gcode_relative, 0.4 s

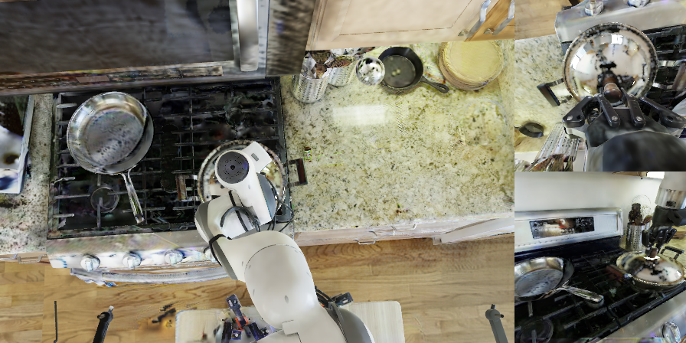R 496 117 163, 17 -3 -99, 12 99 -1, 42. Camera 190 93 1421, 25 -2 -97, -5 -100 0

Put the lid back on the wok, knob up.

G91 G1 X-0.7 Y-1.1 Z2.7 A0.1 B-0.3 C0.0 S64.9
